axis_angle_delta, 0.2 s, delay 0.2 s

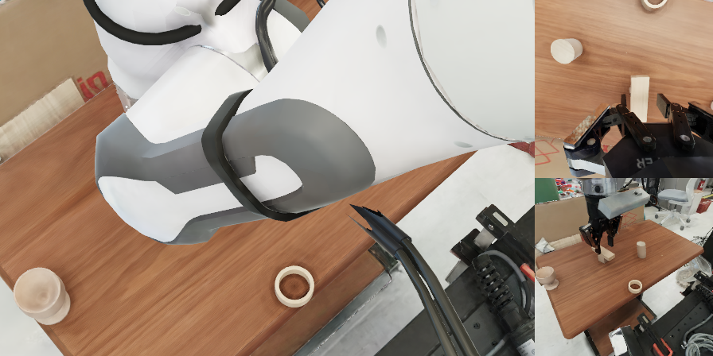R 589 119 66, 1 0 -100, -25 97 0, 52. Camera 267 278 826, 31 -26 -91, -64 -77 0

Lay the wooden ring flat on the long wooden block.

position: -8.2 -0.9 1.8; rotation: -0.15 0.98 0.12 0.4; gripper: 6.7
